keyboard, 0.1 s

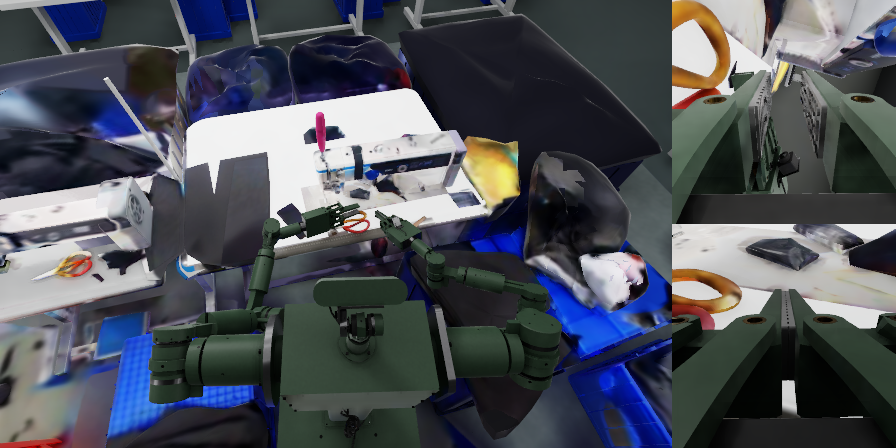R 165 1167 815, -47 37 80, 86 -1 51, 0. L 69 1116 804, 89 11 43, -2 -96 28, 20. Camera 1182, 0 83 55, 100 1 0

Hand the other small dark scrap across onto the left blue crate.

R> d2 r1 s1 e1
